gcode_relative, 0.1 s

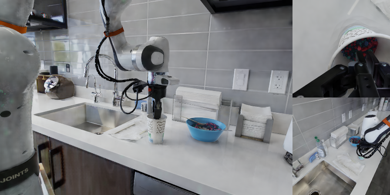R 506 91 87, 0 0 -100, 61 80 0, 10. Camera 11 -433 346, 63 75 -21, 77 -64 3

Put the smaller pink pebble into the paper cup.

G91 G1 X0.0 Y-0.1 Z2.9 A0.0 B0.0 C0.0 S10.4
